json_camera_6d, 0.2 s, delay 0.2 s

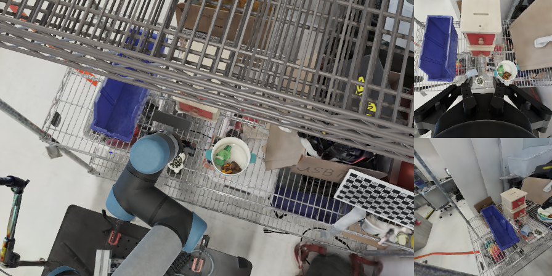R -84 7 1142, 12 -10 99, 95 31 -9, 52. Camera 1362, 0 -27 -96
{"arm": {"position": [-0.084, 0.007, 1.142], "rotation": [0.301, -0.945, -0.131, 0.945, 0.314, -0.089], "gripper": 0.052}}

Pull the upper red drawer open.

{"arm": {"position": [-0.049, -0.093, 1.230], "rotation": [0.278, -0.906, -0.319, 0.943, 0.321, -0.090], "gripper": 0.052}}
